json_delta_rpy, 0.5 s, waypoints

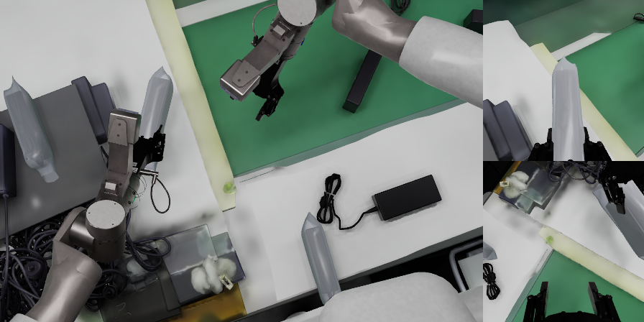R 465 4 214, -25 43 -87, 87 50 0, 53. L 494 193 167, 69 -43 -58, -53 -85 0, 32. Camera 141 131 1255, 21 -7 -97, -33 -94 0

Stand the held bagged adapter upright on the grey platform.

{"right": {"position": {"x": 0.1, "y": -0.1, "z": 0.0}, "rotation": {"roll": 0.0, "pitch": -0.1, "yaw": 0.0}, "grip": 0.77}, "left": {"position": {"x": 14.2, "y": 171.7, "z": -20.0}, "rotation": {"roll": 1.5, "pitch": 2.3, "yaw": 34.0}, "grip": 0.00}}
